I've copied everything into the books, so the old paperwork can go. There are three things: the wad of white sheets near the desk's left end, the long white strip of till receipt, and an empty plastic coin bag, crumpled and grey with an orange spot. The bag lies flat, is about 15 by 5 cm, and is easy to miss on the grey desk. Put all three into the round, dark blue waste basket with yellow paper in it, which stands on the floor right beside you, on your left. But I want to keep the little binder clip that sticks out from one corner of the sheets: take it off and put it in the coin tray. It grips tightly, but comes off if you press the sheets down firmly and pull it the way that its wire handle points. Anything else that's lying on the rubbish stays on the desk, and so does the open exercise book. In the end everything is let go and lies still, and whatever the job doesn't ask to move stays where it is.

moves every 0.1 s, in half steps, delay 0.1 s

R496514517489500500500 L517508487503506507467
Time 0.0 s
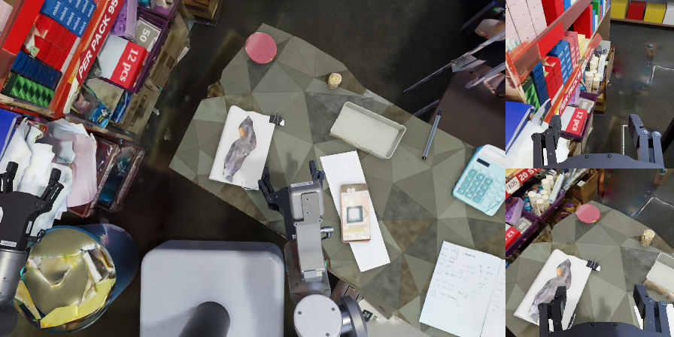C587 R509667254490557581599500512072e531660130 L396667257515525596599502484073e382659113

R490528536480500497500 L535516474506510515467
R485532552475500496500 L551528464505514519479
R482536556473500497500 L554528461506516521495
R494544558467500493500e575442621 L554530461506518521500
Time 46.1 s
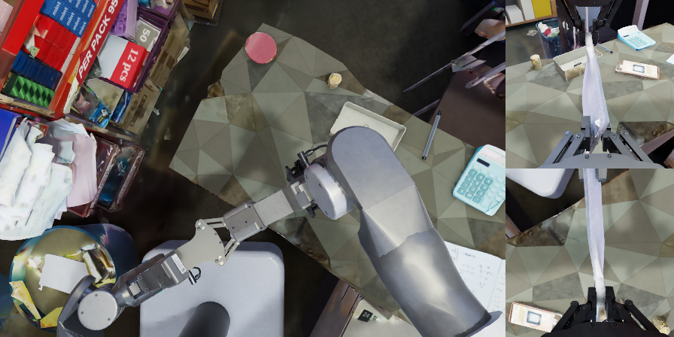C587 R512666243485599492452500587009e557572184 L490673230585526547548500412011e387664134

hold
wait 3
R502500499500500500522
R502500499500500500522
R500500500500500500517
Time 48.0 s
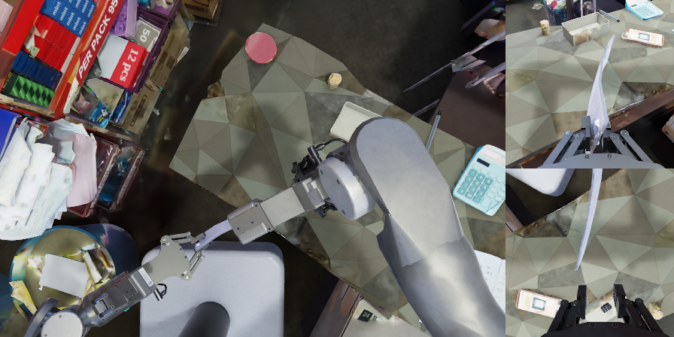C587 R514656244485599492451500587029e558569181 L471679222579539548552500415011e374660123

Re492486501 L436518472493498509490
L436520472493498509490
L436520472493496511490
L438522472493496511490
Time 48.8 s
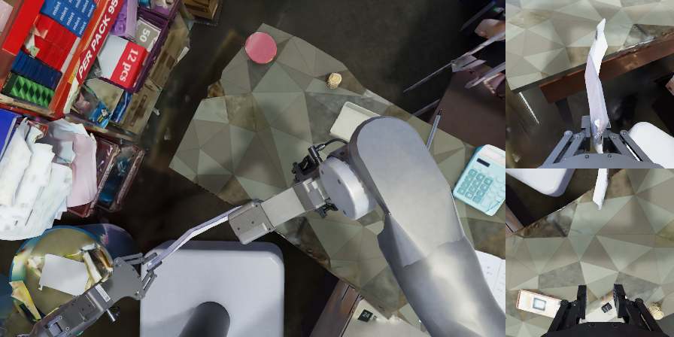C587 R514655244485599492452500588029e557567181 L445688211569554548556501417011e359649109

L440530471494496513490
L441530473495496510490
L442530475495496510490
L442534475496496512490
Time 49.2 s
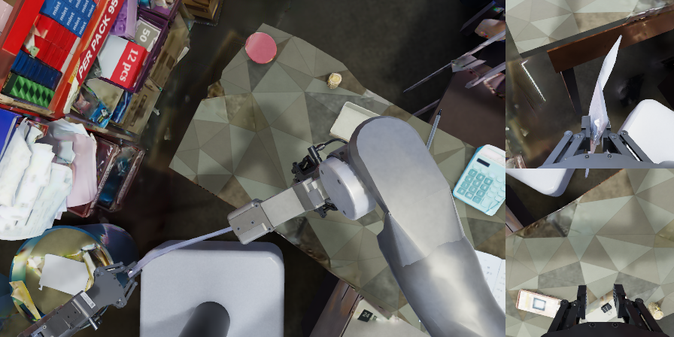C587 R514655244485599492452500587029e557567181 L433694205563561548559503419011e354642103

L443532474496496512490
L443536472496496512490
L443538474496496512490
L443540474496494512490
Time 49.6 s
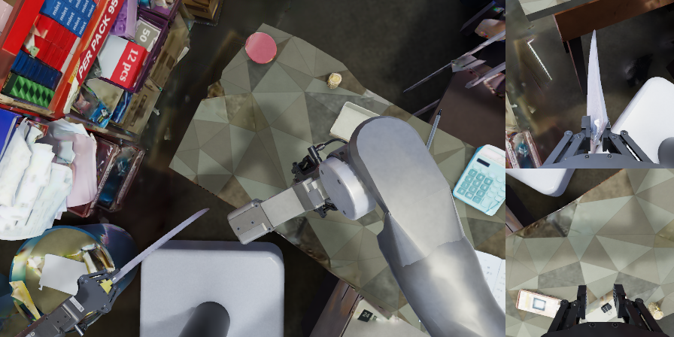C587 R514655244485599492452500587029e557567181 L421701200556568548561506421010e351635098

L442538477496496512490
L443540474496496512490e483470489
L442538475497496514490
L443536472494496513490
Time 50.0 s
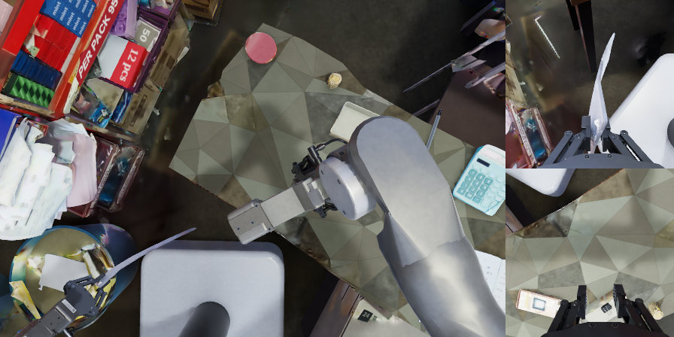C587 R514655244485599492452500587029e557567181 L410709196548573548563509423010e349630095

L442534475494496513490
L440534476495498515490
L440532476495498515490
L440530477493496515490
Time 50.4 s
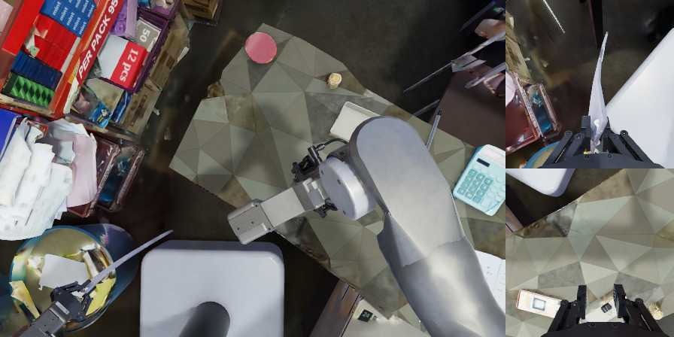C587 R514655244485599492452500587029e557567181 L398716190539580546564512424010e347625093

L438528478493496515490
L438528478494498517490
L436528477492498518490
L436526477491498516490
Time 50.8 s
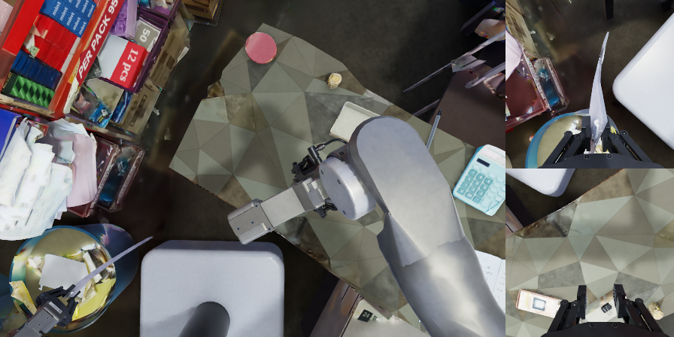C587 R514655244485599492452500587029e557567181 L385722186529586543564516425010e345622092

L434524478492498518490
L435522475492498518490
L436520477490498519490
L434522478490498519490
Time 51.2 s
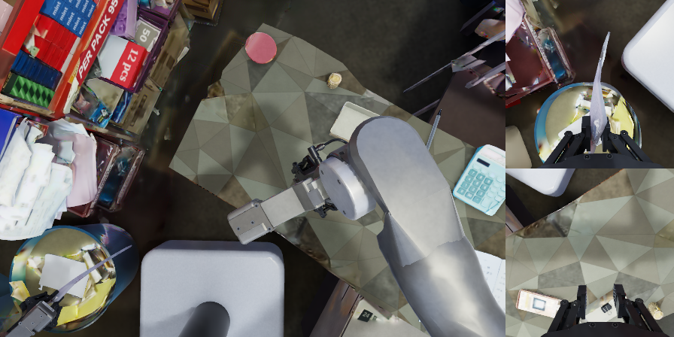C587 R514655244485599492452500587029e557567181 L372727181517591537563519425010e344619093

L435520481490498519490
L434520478490498519490
L435518481491498516490
L435520479490498519490
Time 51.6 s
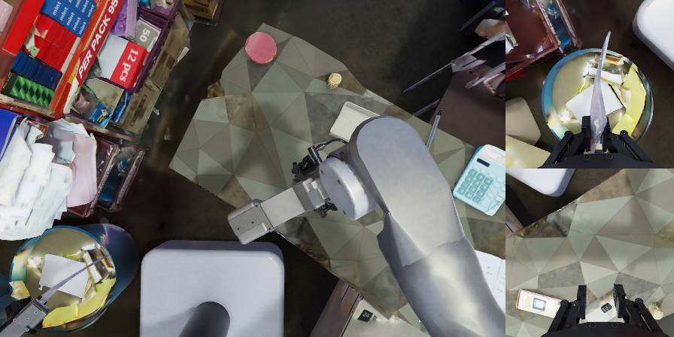C587 R514655244485599492452500587029e557567181 L358731176504595530562522424010e342618094

L435520479490498519490
L438520483492498518490
L438524483492498518490
L441530486492498518490
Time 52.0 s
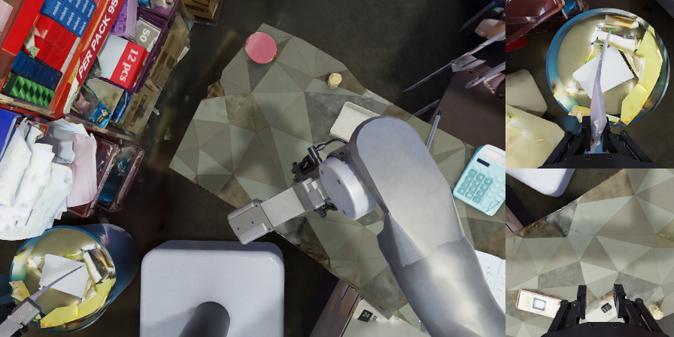C587 R514655244485599492452500587029e557567181 L344735171490597523560525424010e340618096

L448540492496498518490
L454550496503496518490
L468560499506496517490
L477564502507496514490
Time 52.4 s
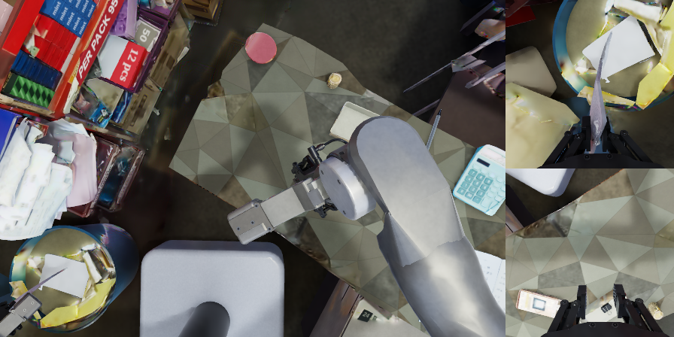C587 R514655244485599492452500587029e557567181 L333744169476594522558532425010e341624099

L488568507509496512490
L492570507511496513490
L502570499511496511490
L510572492507496508490
